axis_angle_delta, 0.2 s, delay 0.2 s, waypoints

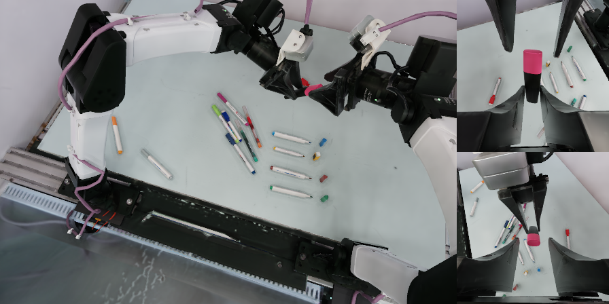R 323 -145 240, 39 86 -33, 91 -41 2, 56. L 338 -102 181, -18 -91 -37, -97 24 -10, 26. Camera -80 -67 712, 38 12 -92, 30 -96 0

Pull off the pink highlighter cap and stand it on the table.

right position: 0.0 0.1 -0.9; rotation: -0.48 0.79 -0.37 1.1; gripper: 5.7
left position: 0.2 -0.4 1.1; rotation: -0.67 -0.67 -0.32 2.9; gripper: 0.0
